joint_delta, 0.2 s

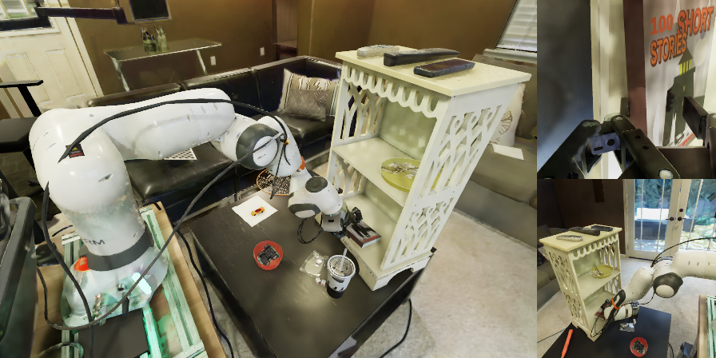R joints 9 89 -5 -68 50 193 55, 737 -31 115, 54 -13 -83, 83 -7 55, 50. Camera 83 -487 912, 41 70 -59, 86 -52 -2

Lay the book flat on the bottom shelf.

R520502479510513495509499
